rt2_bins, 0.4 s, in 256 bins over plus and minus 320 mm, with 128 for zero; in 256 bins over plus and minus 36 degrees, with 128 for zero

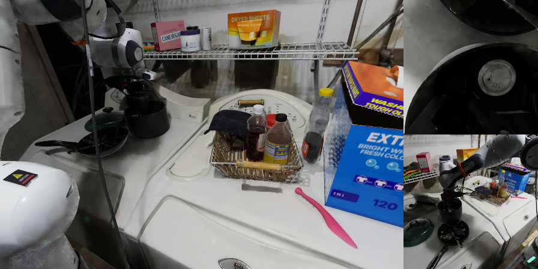R 550 297 74, -16 5 -99, 29 96 0, 51. Camera -17 -358 452, 74 44 -51, 47 -88 -7

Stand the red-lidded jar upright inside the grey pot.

0 128 128 149 128 128 128 90
